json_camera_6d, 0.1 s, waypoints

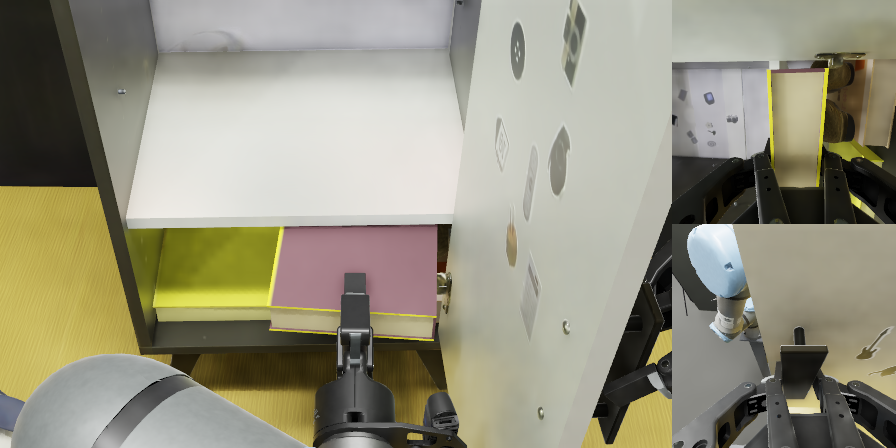R 182 92 593, -77 49 42, -8 -72 69, 32. L 19 74 932, 2 -76 65, 1 65 76, 45. Camera 1013, 0 -70 -72
{"right": {"position": [0.182, 0.092, 0.593], "rotation": [-0.639, -0.496, -0.587, -0.077, -0.718, 0.691], "gripper": 0.032}, "left": {"position": [0.019, 0.074, 0.932], "rotation": [1.000, 0.008, -0.015, 0.006, 0.648, 0.762], "gripper": 0.045}}

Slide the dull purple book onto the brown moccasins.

{"right": {"position": [0.182, 0.092, 0.593], "rotation": [-0.641, -0.502, -0.581, -0.069, -0.716, 0.694], "gripper": 0.000}, "left": {"position": [0.020, 0.069, 0.937], "rotation": [1.000, 0.005, -0.017, 0.009, 0.656, 0.754], "gripper": 0.005}}
